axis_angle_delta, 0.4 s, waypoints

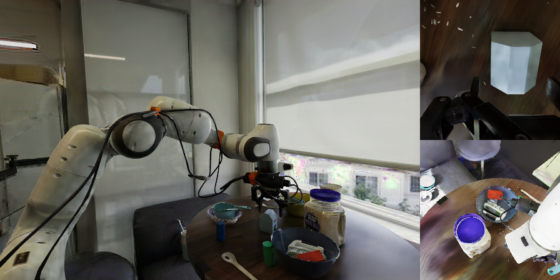R 706 45 58, 8 2 -100, -46 89 -2, 77. Camera 156 -548 397, 44 90 -6, 90 -44 -2

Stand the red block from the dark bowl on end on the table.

position: -0.6 -0.7 2.7; rotation: -0.25 0.82 0.52 0.5; gripper: 7.7
